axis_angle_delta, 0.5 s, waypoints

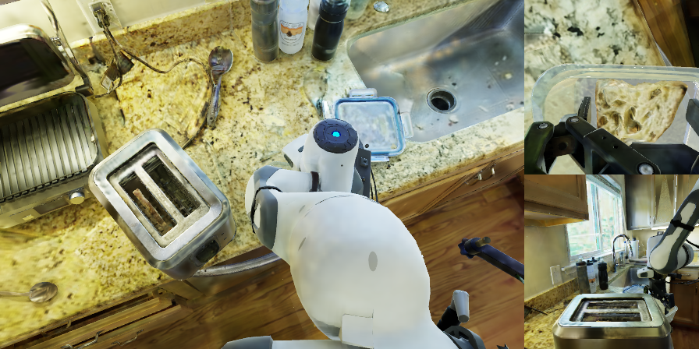R 455 -176 28, 0 0 -100, -92 40 0, 88. Camera 216 6 883, 37 -10 -92, -26 -97 0

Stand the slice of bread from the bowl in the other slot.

position: -0.3 -0.1 -1.8; rotation: 0.23 0.10 -0.97 0.4; gripper: 8.8
